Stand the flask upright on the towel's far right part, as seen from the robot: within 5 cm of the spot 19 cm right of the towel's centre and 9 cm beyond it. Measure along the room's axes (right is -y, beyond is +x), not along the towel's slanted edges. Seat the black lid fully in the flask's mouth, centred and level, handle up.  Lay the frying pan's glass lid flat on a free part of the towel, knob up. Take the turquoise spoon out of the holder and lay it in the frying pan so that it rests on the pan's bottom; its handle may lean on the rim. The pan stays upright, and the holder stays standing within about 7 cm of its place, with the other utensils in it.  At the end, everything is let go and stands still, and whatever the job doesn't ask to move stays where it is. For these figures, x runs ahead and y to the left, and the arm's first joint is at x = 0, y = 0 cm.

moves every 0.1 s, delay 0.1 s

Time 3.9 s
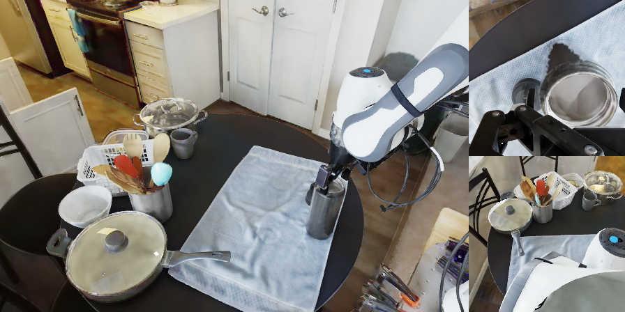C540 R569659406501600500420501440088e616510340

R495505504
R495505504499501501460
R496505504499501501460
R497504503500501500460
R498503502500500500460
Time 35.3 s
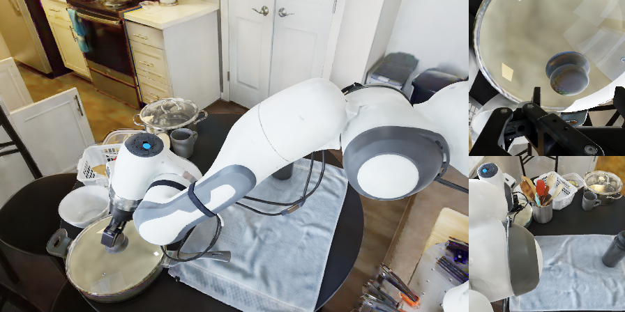C540 R422670377461592510475500403078e554568345

R500498502
hold
hold
hold
hold
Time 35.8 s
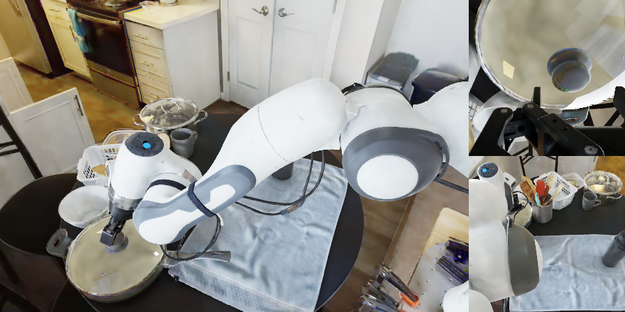C540 R422670377460591511475500403078e553569345

R502501499
R502501499
R498510500
R494519502500500501500
R490524503
R486526504
R483525504
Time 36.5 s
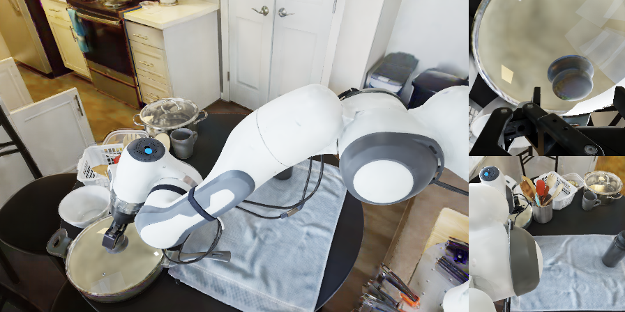C540 R422675378461591510474500403078e553573345

R481524504
R484516503
R487509501
R490503499
R492499498
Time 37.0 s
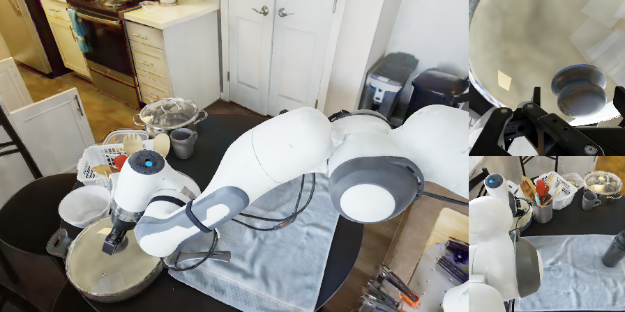C540 R418682379459590511474500404078e551582346

R494498497500499499460
R496498497500499499460
R497499497500499499460
R499500498500499499460
R500501500500499500460
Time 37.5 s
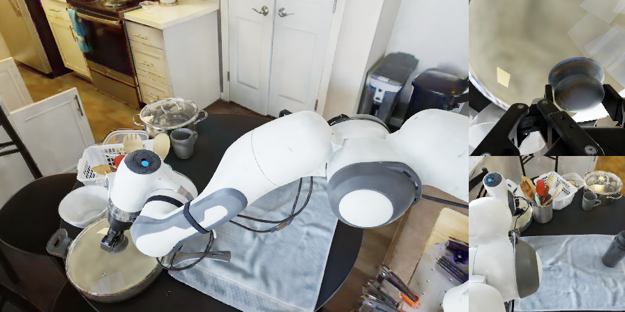C540 R417681378459591511474500403052e551584345

R501502501500500500460
R501502501500500500460
R501502501500500500460
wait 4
R503487499
R504473496
R513459492
R522444487
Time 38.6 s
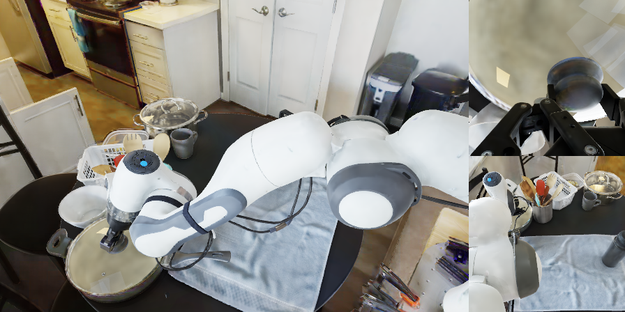C540 R417681378460591511474500403052e551581345

R521445488
R519452490
R515463493
R512472495
R509477497
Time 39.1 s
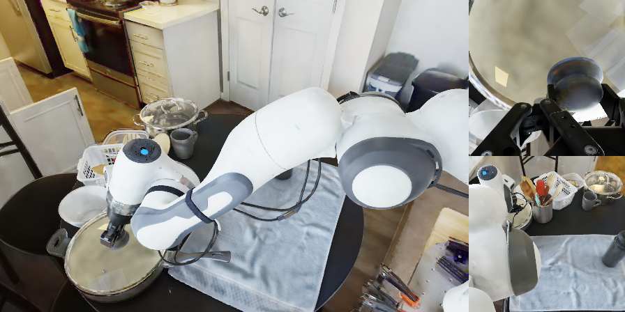C540 R421673376461591510475500403052e553571344

R506477498
R506478498
R506482498
R507489497
R506497497
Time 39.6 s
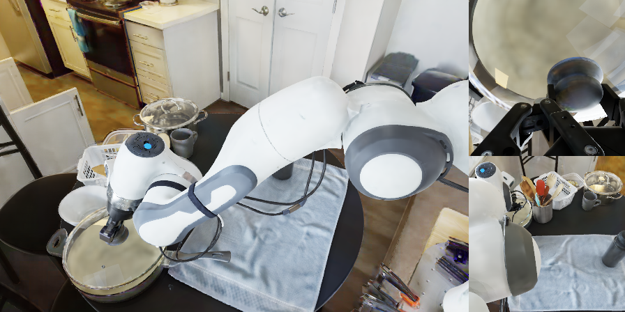C540 R421666376458590511474500403052e554566344

R505503498
R502506499
R499505500
R497502500
R495500501
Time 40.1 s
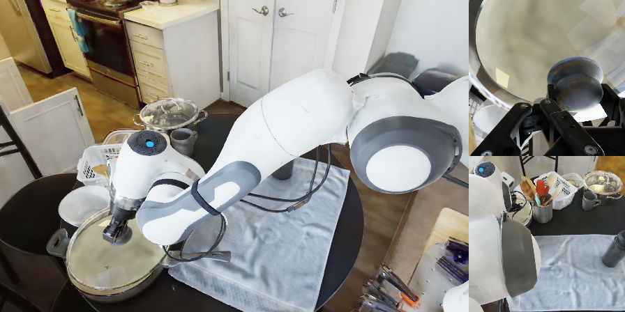C540 R423667375460591511474500403052e555564344

R495500501
R495500501
R496500501
R496500501
R496500501
R496501500
R497502500
R498503500
R499503500
